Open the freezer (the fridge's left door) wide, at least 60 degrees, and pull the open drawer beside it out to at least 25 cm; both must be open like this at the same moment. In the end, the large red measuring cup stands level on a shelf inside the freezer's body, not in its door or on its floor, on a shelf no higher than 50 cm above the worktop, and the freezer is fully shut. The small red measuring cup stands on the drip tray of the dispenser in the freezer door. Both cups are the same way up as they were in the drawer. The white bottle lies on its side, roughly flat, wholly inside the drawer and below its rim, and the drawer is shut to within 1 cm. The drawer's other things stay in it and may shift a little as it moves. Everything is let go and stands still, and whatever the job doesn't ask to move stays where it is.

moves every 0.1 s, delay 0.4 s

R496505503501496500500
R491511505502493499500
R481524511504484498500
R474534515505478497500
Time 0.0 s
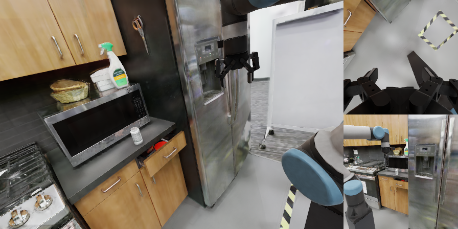C523 R550545392500600499600500495085

R464546521507470496500
R460552523508467495500
R457556524509465494500
R457556523510465493500
R457556522511465492460
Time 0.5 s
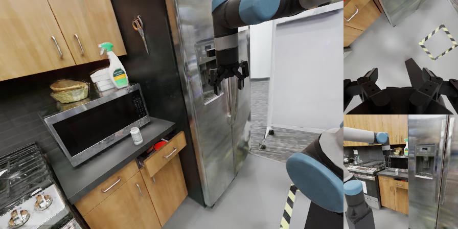C523 R541555399502600507598497521085

R457556521512465491460
R458556521513466490460
R458557520514467489463
R458557520515468488479
R458556519515469488489
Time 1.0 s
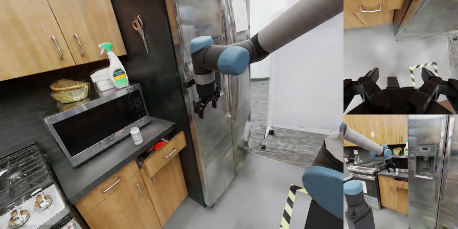C523 R521580411503596527571479568066

R459555518517470488500
R459554518517471489500
R459553517519471489500
R459552517519472488500
R460552515522473488500
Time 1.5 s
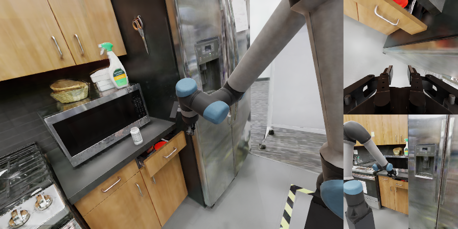C523 R501604422500586551524450583029

R459552515522474489500
R464548513521476491500
R467543511520479492500
R477532507515485494500
R484524504510490495500
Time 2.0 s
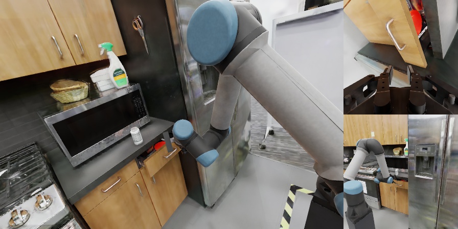C523 R481627430485566574479425563029

R493512501504495497500
R498507499
R500503498
R501503498
R501503498
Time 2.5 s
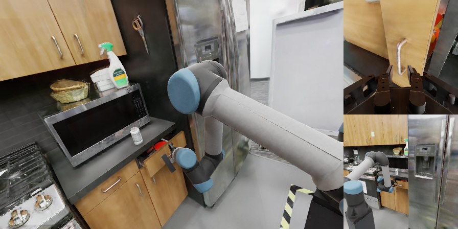C523 R471640435472550582460416538029

R501503498
R501502499
R501502499
hold
hold
hold
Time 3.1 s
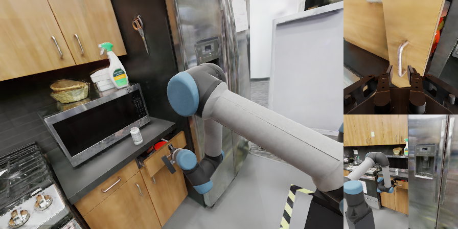C523 R471640434472550582460416537029

hold
R499502503
R498503505
R496506511
R495508515
R493510519
R493511519
R495508515
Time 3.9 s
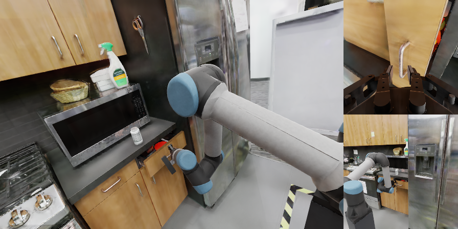C523 R470641435472550582460417538029

R497506511
R499502506500500501470
R499501504500500501470
R500499502500500501473
R500500502500500500489
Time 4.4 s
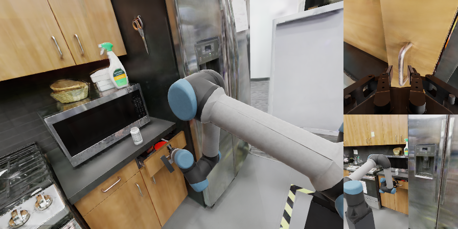C523 R468645442472550582460417538029

R504501498500500500490
R508501494500500500490
R516501487500501500490
R522501482
R531500474
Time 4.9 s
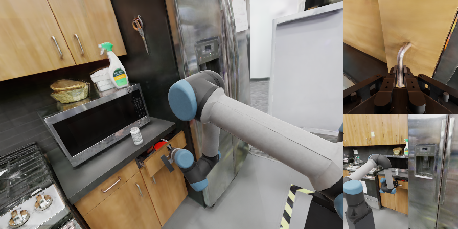C523 R467646443471550582460416537009

R536500468
R544500462
R547500459
R546500459
R542500463
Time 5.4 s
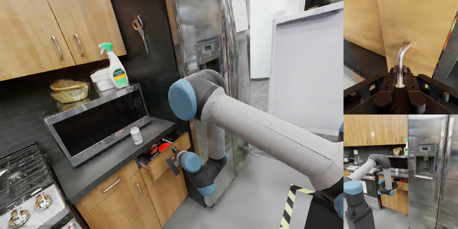C523 R478646433472550582461416537009

R534500470
R528500475
R519500483
R514500488
R507500495500500500520
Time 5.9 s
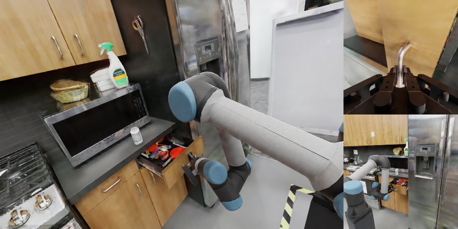C523 R497646415472550582461416538009

R503500498500500500520
R501500500500500500520
R501500500500500500509
hold
hold
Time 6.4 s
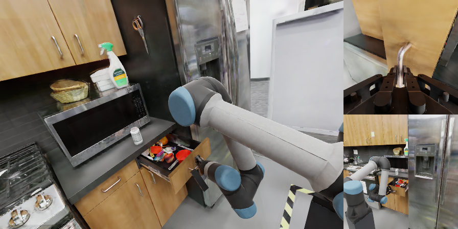C523 R503646410472550582461416537021

hold
R501497497
R502495493
R504488488498501501500
R505483485496503502500
R503475486491507505500
R500471489488510507500
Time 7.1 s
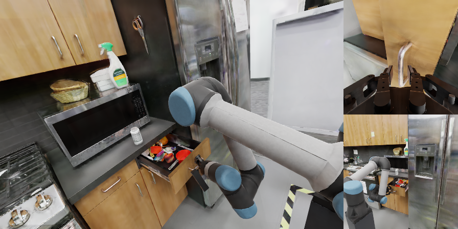C523 R503645409472550582460416538029

R495467496484514510500
R491467501482516511500
R486469506481517512494
R484472508481517512494
R482476511481518512495
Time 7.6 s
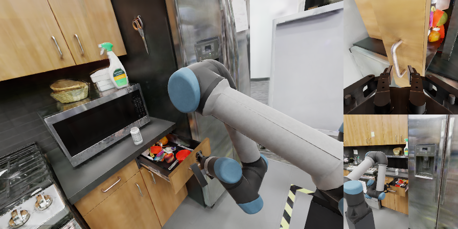C523 R505636403477561576472421554029

R480477513480519512500
R476482515479521512500
R474486516478523512500
R470498518475526512500
R469505519472529511500
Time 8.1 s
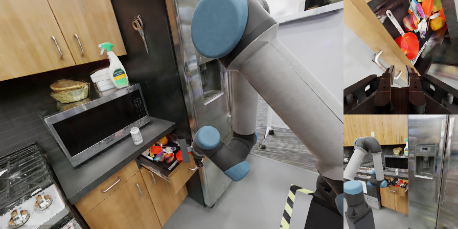C523 R498625407484579559505441580024

R470514518472529509500
R474518516474527507500
R481519511481520505500
R487515508486515503500
R494507503493507501500
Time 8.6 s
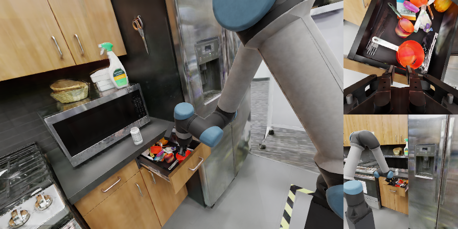C523 R485625414488595528548481585024

R497502502497503501500
hold
R499499502
hold
hold
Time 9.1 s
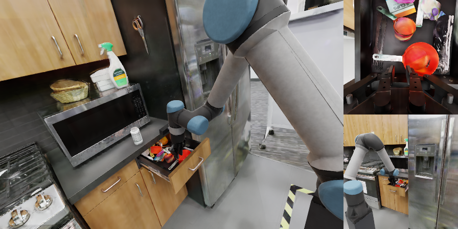C523 R480632417487599511566500575024

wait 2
R498500503501506499500
R496501506502511498500
R491504511504524496500
R487506514505533495500
R486510515506536495500
R488513515505532496500
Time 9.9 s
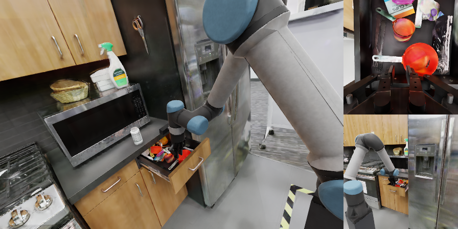C523 R479632418489599513571499571024

R493520511504520497500
R496524509502511498500
R500525505
R500523505
R501518503500500500492
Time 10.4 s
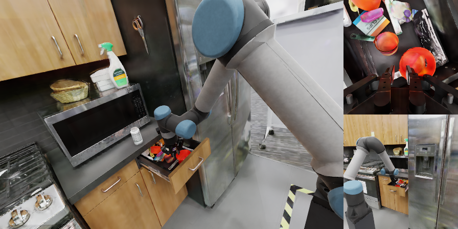C523 R474636426504597522595489529024

R500513503500500500492
R500506502500500500477
R500502501500500500484
R500501500500500500486
R500501500500500500494
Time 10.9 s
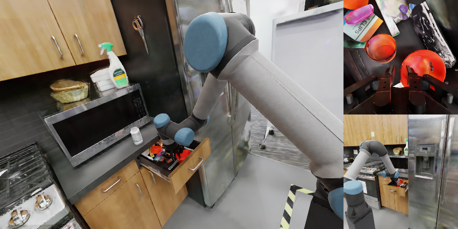C523 R475645427505597523596488527019

R500497500500500500494
R500494500500500500494
R500486500
R500481500
R500481500
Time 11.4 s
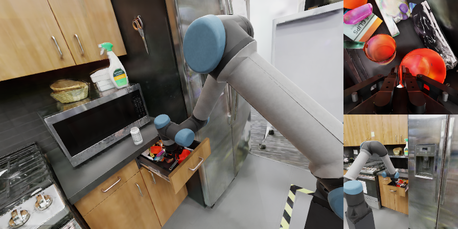C523 R475646428505597523596488527006

R500485500
R500492500
R500495499
R500498500
R500498500
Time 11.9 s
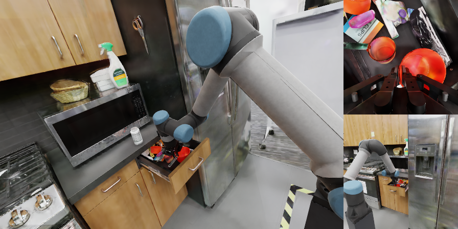C523 R475640428506597523596488527006

R500498500
R500498499
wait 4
R498492499500498500494
R496486497500496500494
R487472494500492499494
R480463492500489499494
R465454489500483500494
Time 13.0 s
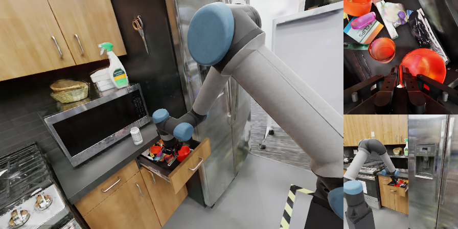C523 R475638428505597523596488527006

R455452488500479501494
R443456486500476501494
R438462486500475501494
R433470486500474500494
R432475486500473500494
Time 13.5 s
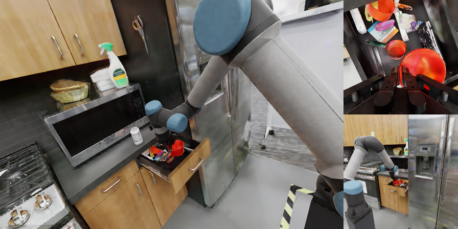C523 R466624424502597523590488543006

R430481486500472500494
R430485486500472500494
R428492487500471500494
R428498487500470499494
R431504488500470499494
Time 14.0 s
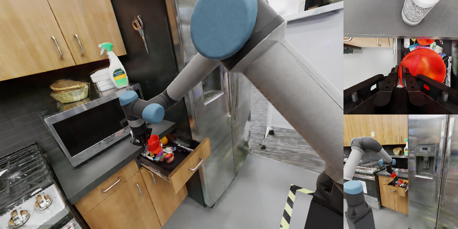C523 R433607418491597521561489578006

R434508489500471499494
R448513491500477500494
R459516493500483500494
R479517496500491500494
R489517498499495500494
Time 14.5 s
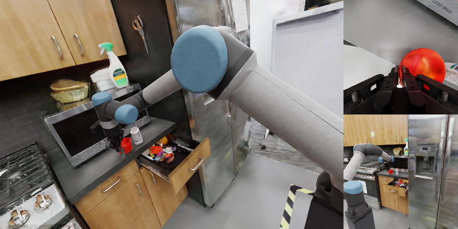C523 R401604413482597515519488597006

R498515498
R499513499
R500508500500500499518
R500506501500500499518
R500505500500500499518
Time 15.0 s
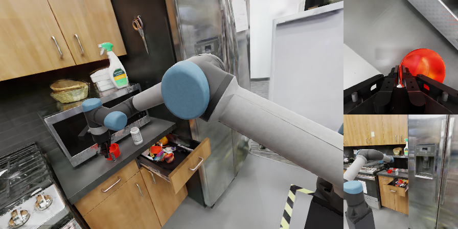C523 R390609411479597512503489599006

R500506500500500500506
R500506500
R500504500
hold
hold
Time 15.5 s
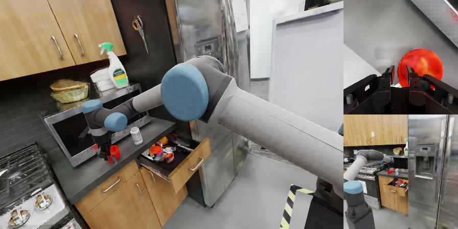C523 R390610411480597512503489599024

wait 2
R500496501
R500491501
R501481501
R502472501501502500500
R512468505502510499500
R522468508503517498500
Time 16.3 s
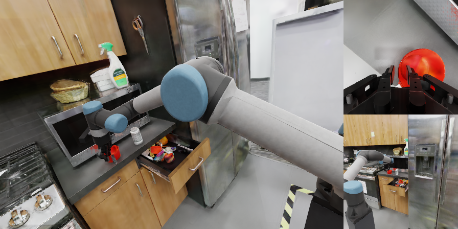C523 R390611411480597512503489599024

R539479513506530498500
R551490516509538497500
R561506520513547498506
R563514521515548498506
R563523521517548500505
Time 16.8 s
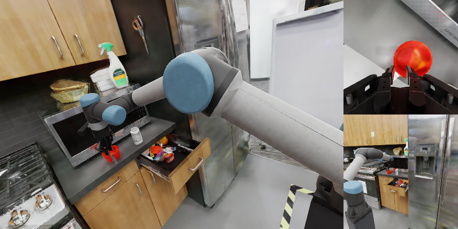C523 R398601413486597518522485596024

R562527521518547500500
R561530520520545502500
R560532520521544503500
R561535519521542505500
R561536520521542506500
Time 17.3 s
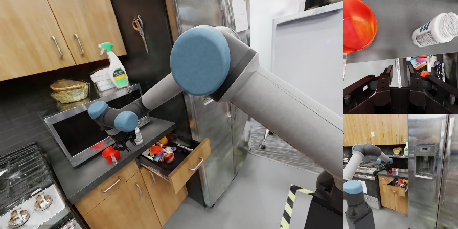C523 R427610422513590542580466549030

R556533517520537506500
R549530515518533506500
R535521510513522504500
R525515507509516503500
R512507503504507501500
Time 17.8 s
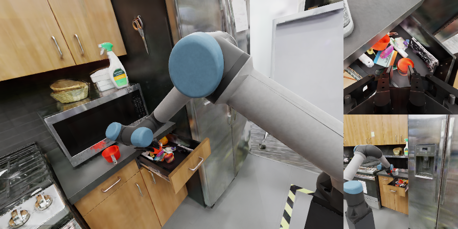C523 R451624430538577552593466483030

R506504501501503500500
R502501500
R502501500
hold
hold
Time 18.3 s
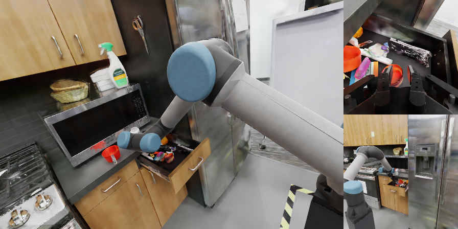C523 R464632433549571551584477452030

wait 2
R502503500
R503505501
R506514503
R508520504
R510524505
R509523504
R507518504500500500492
R504512502501500500492
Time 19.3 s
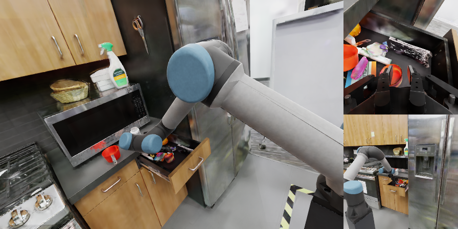C523 R466635434549571551584476452030

R502505502501500500471
R501502500500500500478
R500500500500500500481
R500500500500500500488
R500496500500500500488
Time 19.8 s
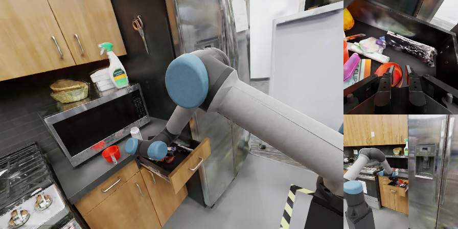C523 R469644435549570551584476452019

R499493499500500501488
R499485500
R499478500
R499478501
R499482500
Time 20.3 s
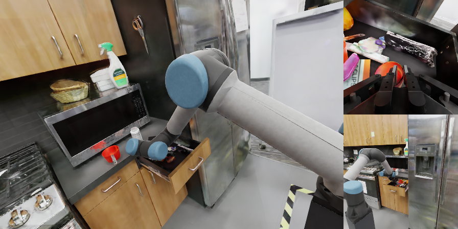C523 R469643435549570551584476452012

R499490501
R499493500
R498496501
R498496500
R498495501
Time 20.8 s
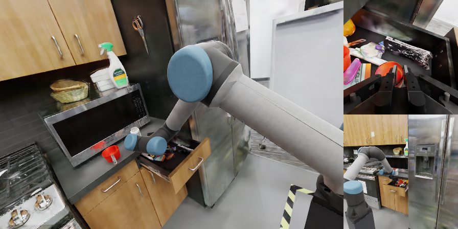C523 R469637435549570551584476452012

R499496500
R499497500
R499498500
R499498500
hold
hold
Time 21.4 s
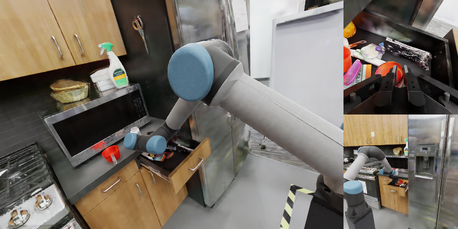C523 R469636435549571551584476452012

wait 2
R505496502499498500490
R511493503497496499490
R525484506494492499490
R535477509493488499490
R548468512491484500490
R554465514490481501490
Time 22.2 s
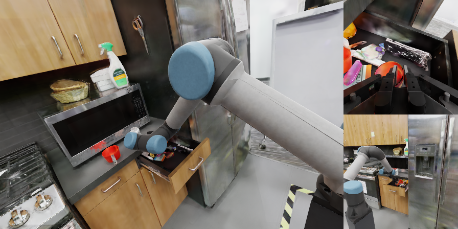C523 R471635436548571551585476454012

R558463514490480501490
R558463515491479501490
R558463515493479502490
R558464516494478502490
R557464518496478503490
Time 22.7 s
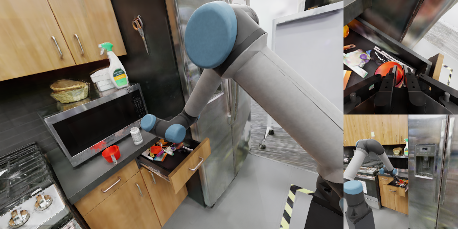C523 R491621440534579551594472481012

R556464520497478502490
R554464524499479503490
R553464527500479503490
R551464532502480504490
R550465534503480504490
